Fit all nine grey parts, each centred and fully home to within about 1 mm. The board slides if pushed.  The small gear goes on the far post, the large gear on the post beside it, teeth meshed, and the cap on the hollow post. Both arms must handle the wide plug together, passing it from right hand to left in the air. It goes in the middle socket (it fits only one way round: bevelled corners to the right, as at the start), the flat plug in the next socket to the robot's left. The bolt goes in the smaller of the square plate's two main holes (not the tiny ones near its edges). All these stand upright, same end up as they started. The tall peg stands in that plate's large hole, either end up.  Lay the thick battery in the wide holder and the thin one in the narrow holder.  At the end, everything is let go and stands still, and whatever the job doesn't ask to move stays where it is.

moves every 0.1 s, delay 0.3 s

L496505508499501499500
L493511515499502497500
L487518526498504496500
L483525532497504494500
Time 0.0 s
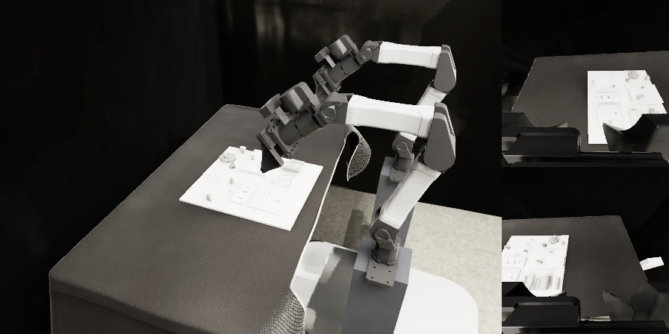C533 R560658601432568528540501592074 L509654487430565530541502591073

L482526533497504494500
L482525533497504494500
L481523533497503495500
L480523535497503495500
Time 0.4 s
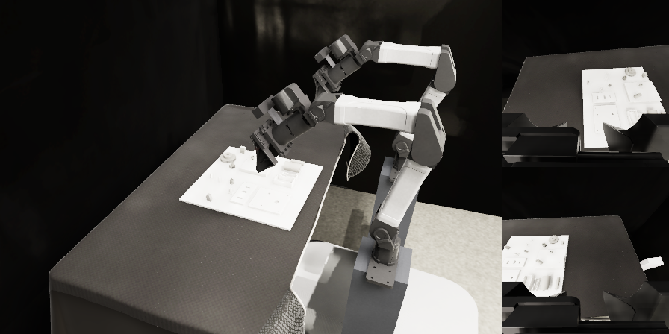C533 R560658601432568528540501592074 L506661497436570532547502588073

L485518525498502497500
L487520524497502496500
L487522525497503495500
L483525532496504494500
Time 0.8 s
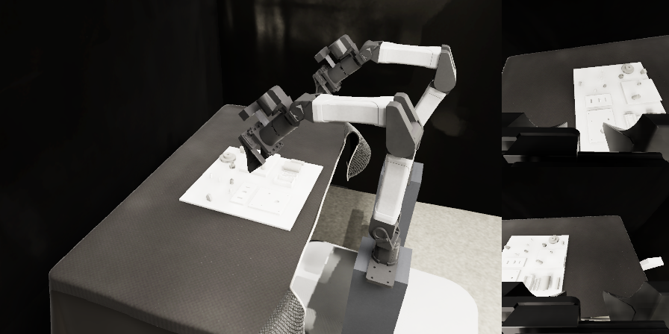C533 R560658601432568528540501592074 L500668508442574534552502586073

L489524525497503495500
L492526523496503494500
L491526525496503493500
L486527532496504493500
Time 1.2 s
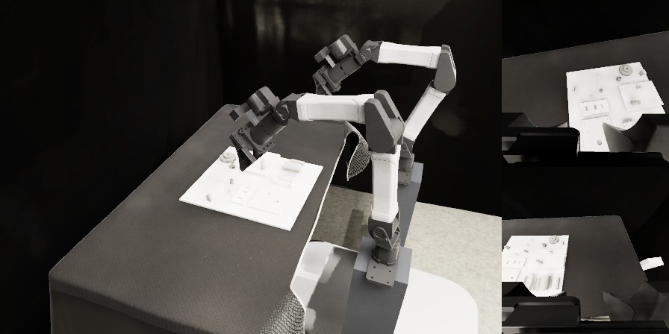C533 R560658601432568528540501592074 L495672515445576534555502584073

L492526524496504493500
L497530521495504491500
L497531521494504490500
L494529524495505491500
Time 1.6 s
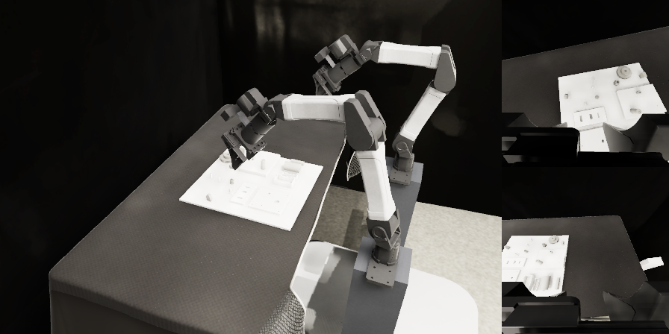C533 R560658601432568528540501592074 L489678526448578535558502581073

L497532523494506490500
L502534518493507488500
L505528511493506489500
L506528507494504491460
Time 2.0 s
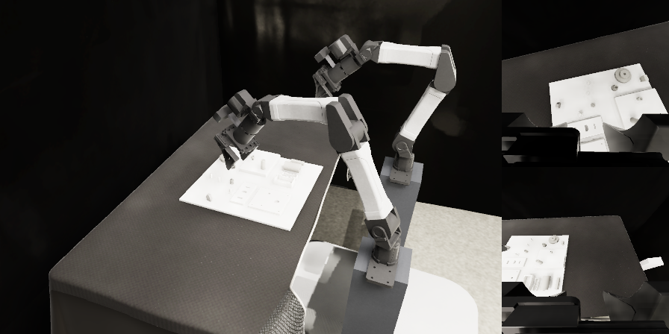C533 R560658601432568528540501592074 L485683534453581535561501579073

L508528504495503493460
L506528506496502494472
L506525505496502495493
L505524504497502496510
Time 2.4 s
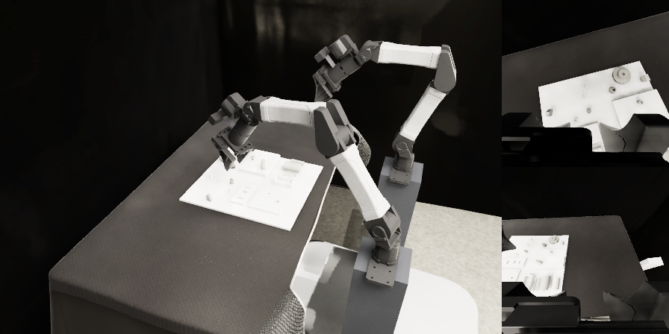C533 R560658601432568528540501592074 L483687538458584534563500577050

L505522502497501496500
L504522501497501497500
L504525501497501497500
L504527501497501497500
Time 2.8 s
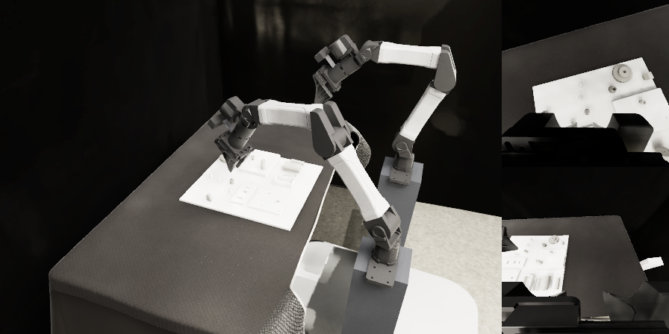C533 R560658601432568528540501592074 L483691539460585534564500577031

L505530501497501496500
L506529500497501496500
L506526499497501496500
L506523499497501496500
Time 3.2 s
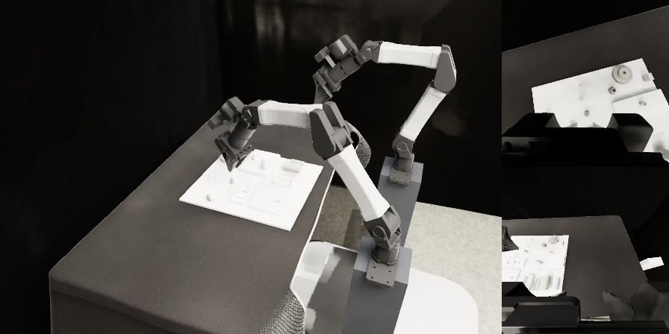C533 R560658601432568528540501592074 L483692540459585534564500577031

L506521499497501496500
L506520499497501496500
L506521499497501496500
L506519499497501496500
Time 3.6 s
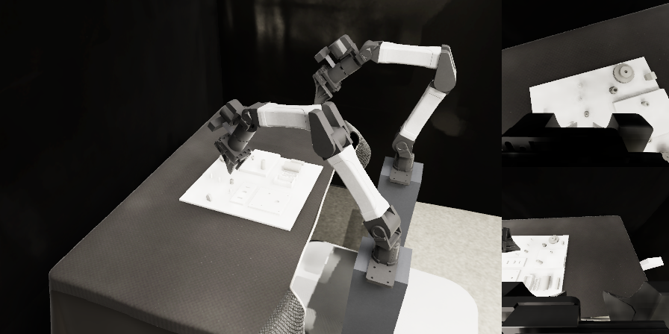C533 R560658601432568528540501592074 L483693540460585534564500577031

L505514499497501497500
L503506499
L502500499
L501497498
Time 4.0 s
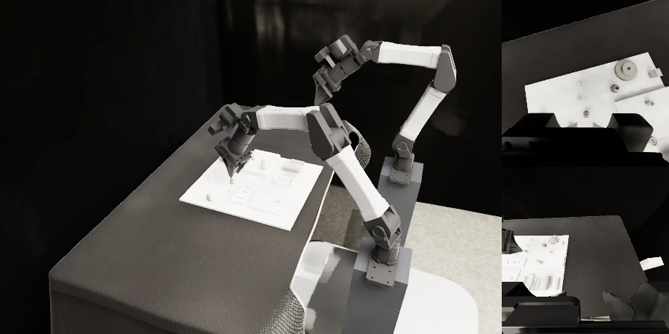C533 R560658601432568528540501592074 L484699540462587532564500576031

L501497498
L500497499
L500496499
L500496499
L500496499
L499496500
L499496500
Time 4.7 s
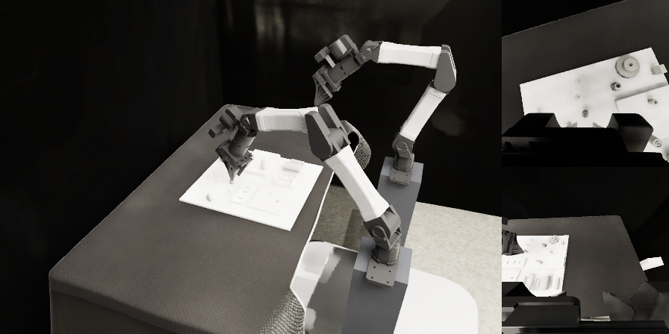C533 R560658601432568528540501592074 L484700540463587532565500576031

L499496500
L499496501
L499496501
L499496501
L499496500
L499496500
L499496501
L496501503
L493506505502500501500
L492509507
L492510507
L492513507
L491516507
L491521507
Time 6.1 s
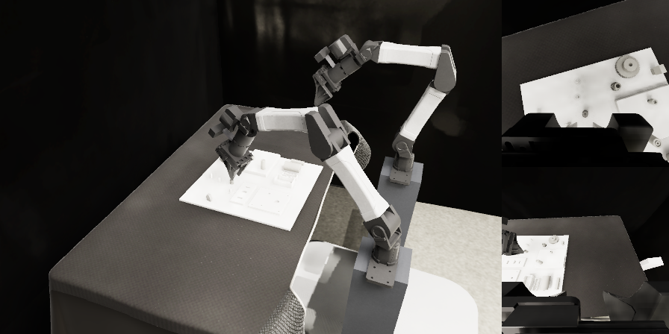C533 R560658601432568528540501592074 L484699540463587532565500576031

L492524507
L493525506
L494522505
L494518505
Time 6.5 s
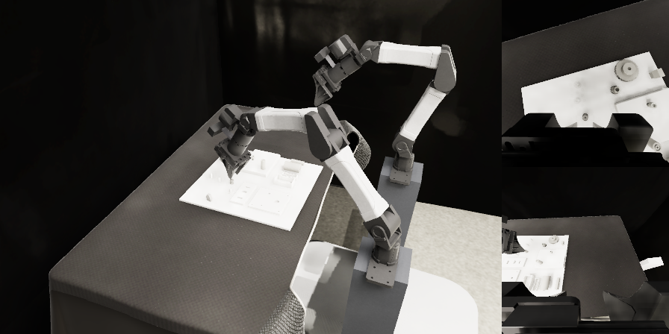C533 R560658601432568528540501592074 L482699541462586533565500576031

L495515505
L495514504
L496515504
L496515503
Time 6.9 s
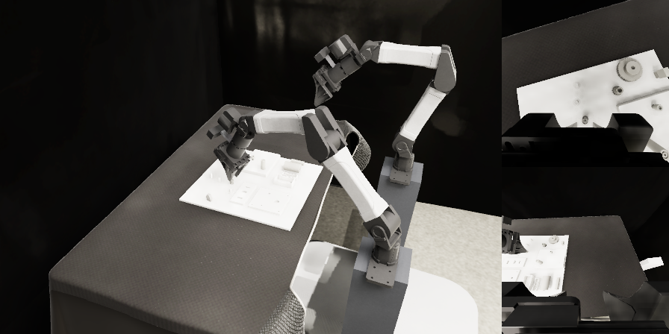C533 R560658601432568528540501592074 L482702542462587533565500576031

L497514503
L498510501
L499503501
L499498501
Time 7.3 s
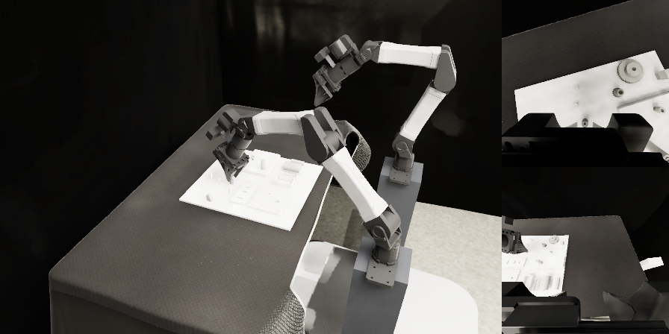C533 R560658601432568528540501592074 L481704543463587533565500576031

L499496502
L499497501
L500497500
L500498499
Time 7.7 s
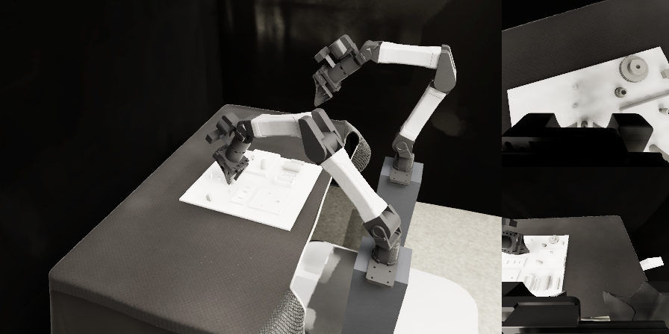C533 R560658601432568528540501592074 L481706543463587533565499576031

hold
hold
hold
hold
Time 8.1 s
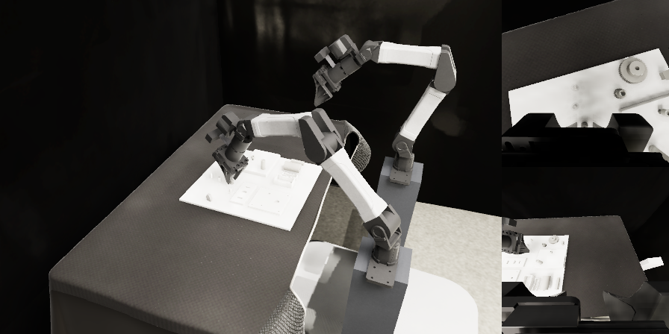C533 R560658601432568528540501592074 L481706543463587533565499576031

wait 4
L501499499500500500474
L501499499500500500474
L501499499500500500486
L501500500500500500495
L501499500500500500495
L501499500500500500495
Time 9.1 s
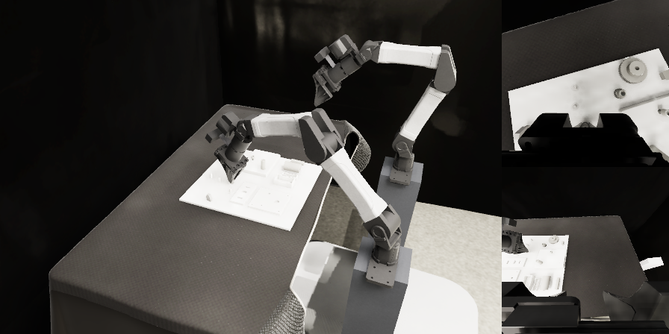C533 R560658601432568528540501592074 L481706543463587533565499576011

hold
hold
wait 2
L500488499
L500478499500500501490
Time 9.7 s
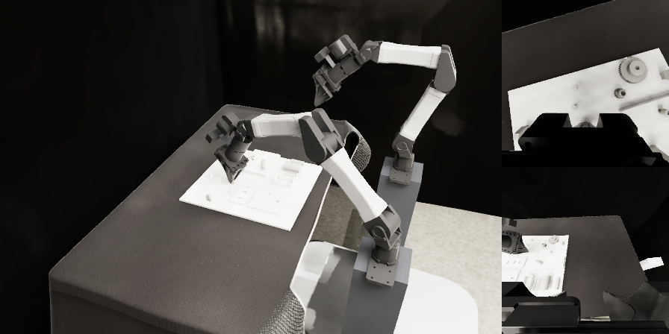C533 R560658601432568528540501592074 L481706543463587533565499576011

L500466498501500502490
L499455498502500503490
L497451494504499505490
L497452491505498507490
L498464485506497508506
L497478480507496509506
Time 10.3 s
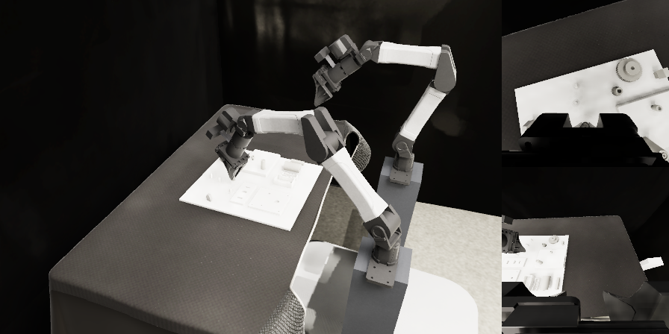C533 R560658601432568528540501592074 L482698542462586534565499576000

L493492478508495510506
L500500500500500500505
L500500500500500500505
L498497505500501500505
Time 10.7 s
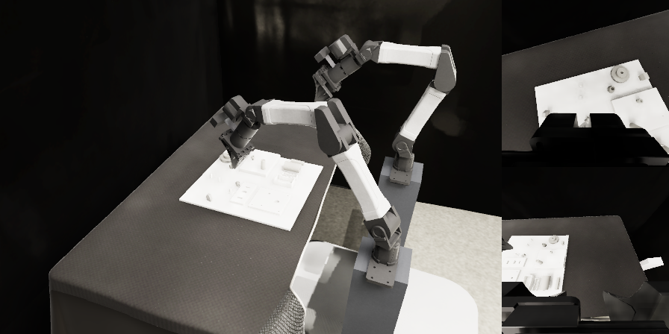C533 R560658601432568528540501592074 L484689537457583537564499577000

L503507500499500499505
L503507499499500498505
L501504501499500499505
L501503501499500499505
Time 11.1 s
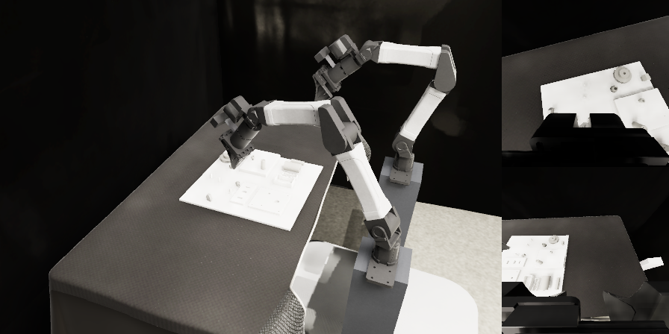C533 R560658601432568528540501592074 L484688535455581537563499578000

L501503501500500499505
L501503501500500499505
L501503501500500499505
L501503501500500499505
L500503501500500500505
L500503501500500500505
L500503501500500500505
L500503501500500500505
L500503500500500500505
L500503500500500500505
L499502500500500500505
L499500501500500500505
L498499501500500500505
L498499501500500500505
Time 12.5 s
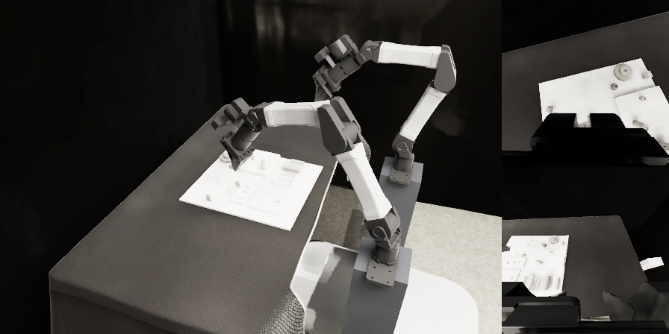C533 R560658601432568528540501592074 L485689535456582536563499578000

L499501501502506502526
L500504500505512504526
L501507499507518505516
L502503497508521507500
L495490498511523510500
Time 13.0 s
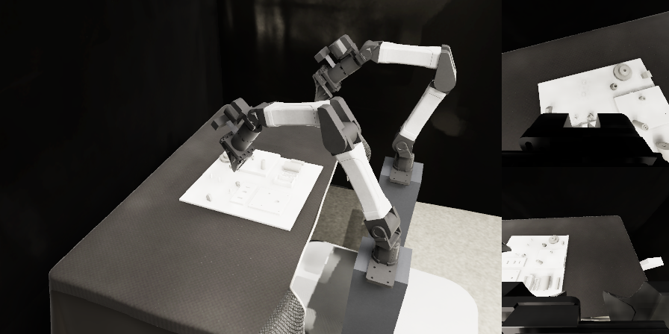C533 R560658601432568528540501592074 L485690536457582538564499576020

L491481500513524513500
L492479502514525514500
L495482503513525514500
L497484503510519511500
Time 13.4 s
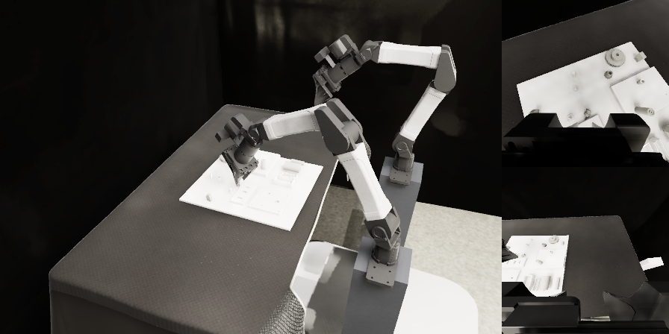C533 R560658601432568528540501592074 L488699534467579551579494561028

L497486502510519511500
L498487501510520511500
L498487499508516510500
L498488498508517509500
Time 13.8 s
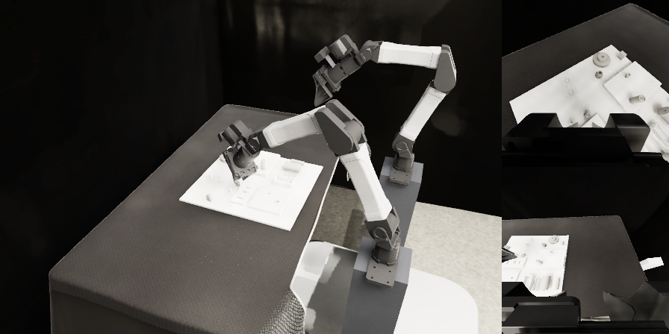C533 R560658601432568528540501592074 L488699534472572563588494546028

L498488498509519510500
L498489499508515509500
L499491498505510507500
L500493498503506505500
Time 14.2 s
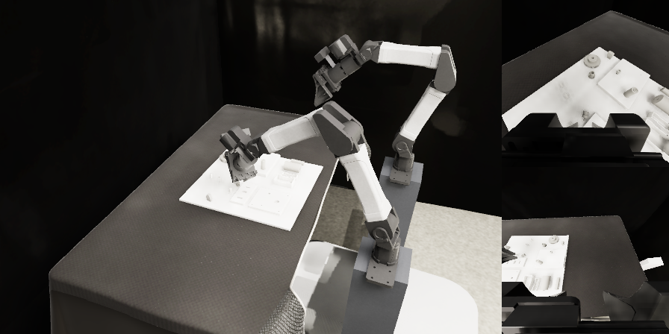C533 R560658601432568528540501592074 L488699534479566572595495532028

L500492499502504504500
L499493498502502503500
L499493497501501503500
L498493497
